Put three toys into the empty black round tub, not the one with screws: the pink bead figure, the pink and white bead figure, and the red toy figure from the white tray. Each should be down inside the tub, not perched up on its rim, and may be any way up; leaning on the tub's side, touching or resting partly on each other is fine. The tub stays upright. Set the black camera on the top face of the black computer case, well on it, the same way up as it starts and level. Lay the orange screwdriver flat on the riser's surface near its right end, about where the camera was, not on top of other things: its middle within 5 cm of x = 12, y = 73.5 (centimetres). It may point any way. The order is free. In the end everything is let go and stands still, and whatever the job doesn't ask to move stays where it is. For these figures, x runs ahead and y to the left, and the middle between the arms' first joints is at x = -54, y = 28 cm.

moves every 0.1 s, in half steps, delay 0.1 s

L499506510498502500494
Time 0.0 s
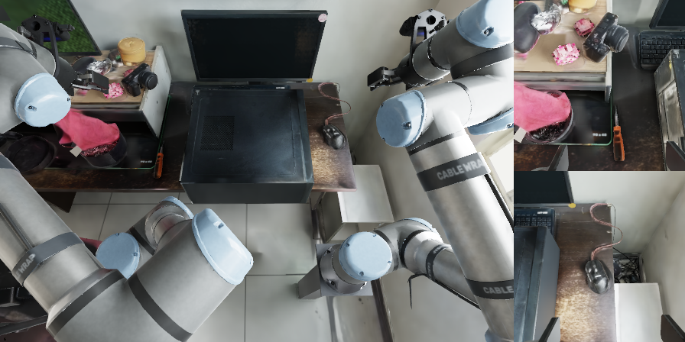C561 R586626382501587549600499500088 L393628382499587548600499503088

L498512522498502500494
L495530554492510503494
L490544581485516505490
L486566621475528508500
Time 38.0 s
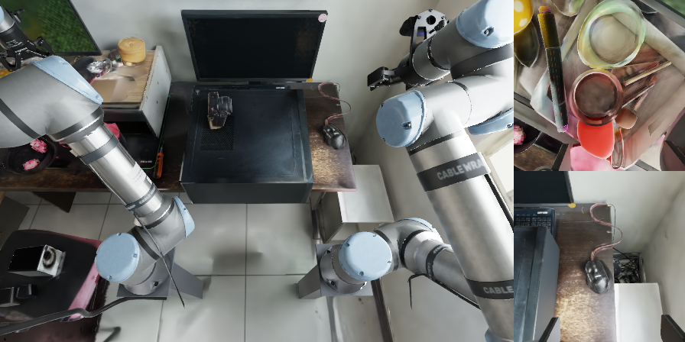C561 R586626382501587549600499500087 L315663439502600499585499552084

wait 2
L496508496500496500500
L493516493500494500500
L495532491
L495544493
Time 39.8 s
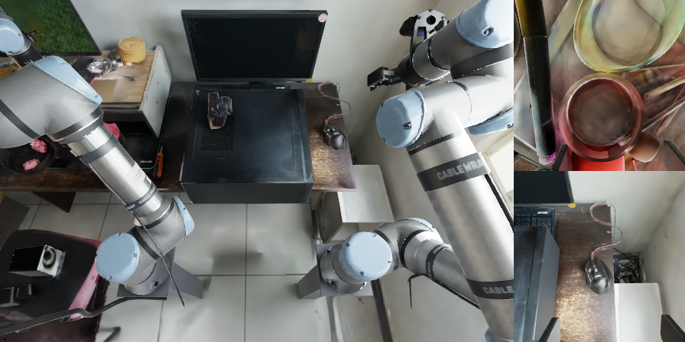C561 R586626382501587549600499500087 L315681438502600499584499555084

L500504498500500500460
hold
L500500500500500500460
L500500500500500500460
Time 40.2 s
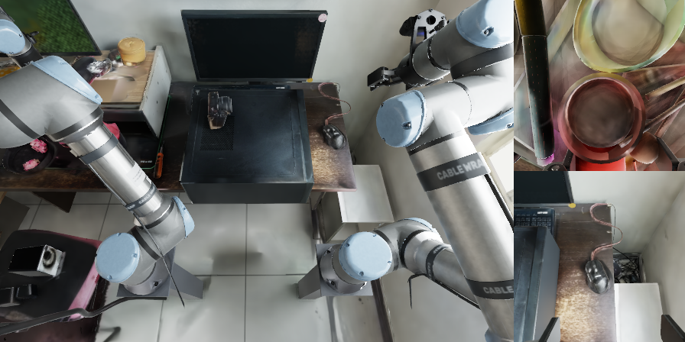C561 R586626382501587549600499500087 L315681438502600499584499555071

L500488498500500500460
L500478498
L500446498
L500416498
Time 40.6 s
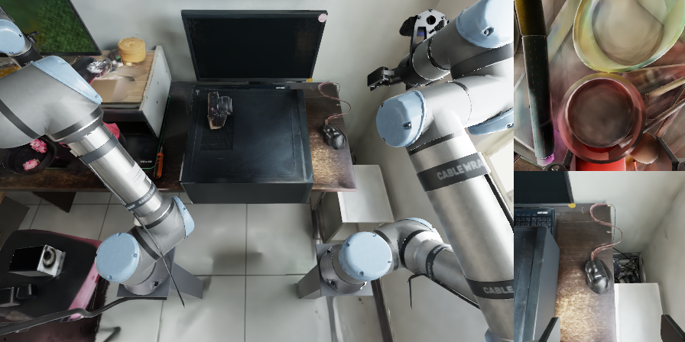C561 R586626382501587549600499500087 L315681438502600499584499555071

L493394489
L486382481
L461398450502508502490
L437418424504516502490
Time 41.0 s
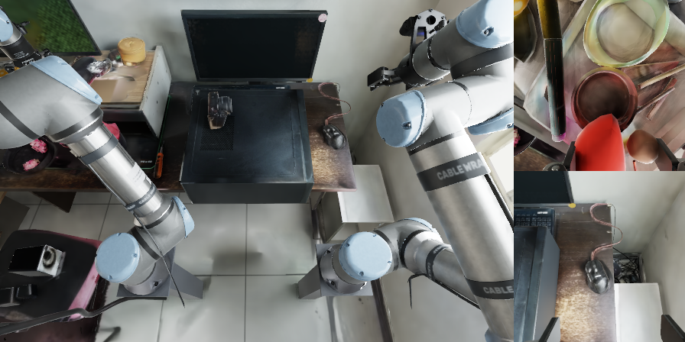C561 R586626382501587549600499500087 L314670437502600499583499555071

L408450393506528503490
L388474369508538505490
L375504355510552505490
L366524350513562507490
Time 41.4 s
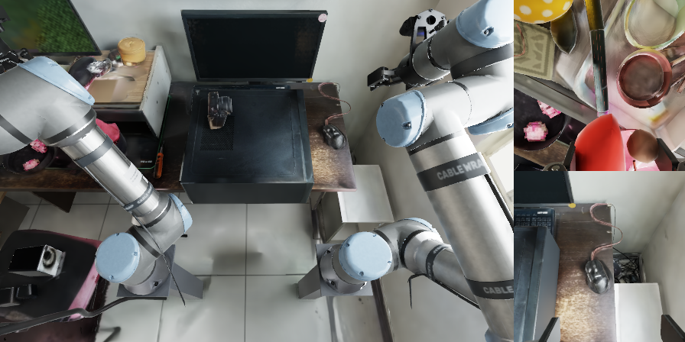C561 R586626382501587549600499500087 L304663425501600501588499547071

L363550354515574508490
L363572362517584510490
L369602379519588510490
L375626396519592510490
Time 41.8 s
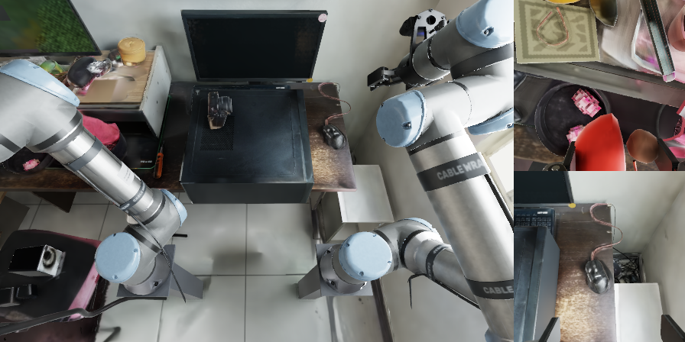C561 R586626382501587549600499500087 L288669408499600507598499520071

L389652421517586510490
L401672442517580510490
L421686466513566507490
L435692484512552505490
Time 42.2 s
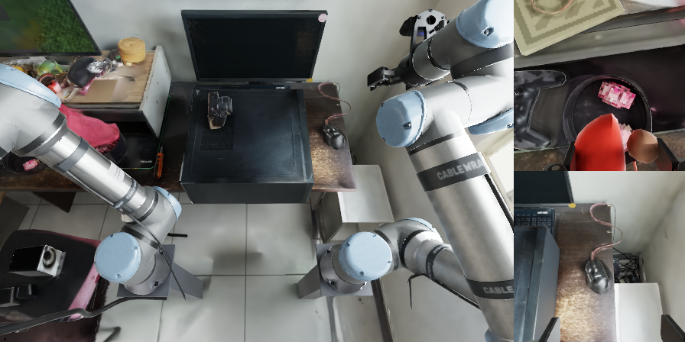C561 R586626382501587549600499500087 L274686397499599515599503484071

L456678494508536505490
L474662497504522502490
L486634499502512502490
L494610499502506500490
